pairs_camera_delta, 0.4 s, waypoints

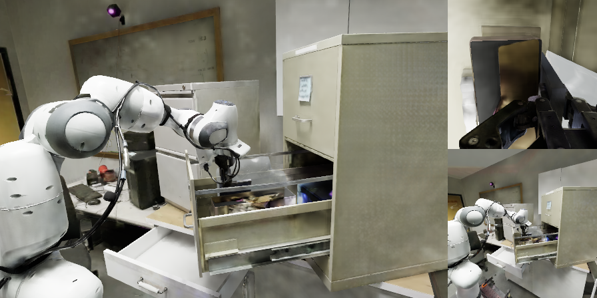R 4 150 1009, 1 87 49, -20 -47 86, 14. Camera 662, -6 -97 -24

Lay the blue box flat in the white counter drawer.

position x=-3 y=-125 z=-65 rotation rx=+0.2 ry=-0.4 rz=-3.4 grip=-14
